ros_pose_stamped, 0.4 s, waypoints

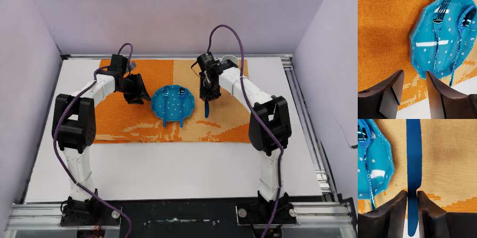R 440 -117 107, 42 1 -91, -4 -100 -3, 14. L 455 139 76, 38 -45 -81, 6 -86 51, 33. Camera -168 11 964, 51 -1 -86, -1 -100 1
right_pose: {position: {x: 0.4402, y: -0.1171, z: 0.1075}, orientation: {x: -0.976, y: 0.025, z: -0.217, w: 0.012}}
right_gripper: {position: 0.0144}
left_pose: {position: {x: 0.4552, y: 0.1395, z: 0.0762}, orientation: {x: 0.947, y: 0.081, z: 0.178, w: 0.254}}
left_gripper: {position: 0.0328}

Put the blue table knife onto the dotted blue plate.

right_pose: {position: {x: 0.4341, y: 0.0268, z: 0.1035}, orientation: {x: -0.974, y: 0.038, z: -0.203, w: 0.093}}
right_gripper: {position: 0.0000}
left_gripper: {position: 0.0322}
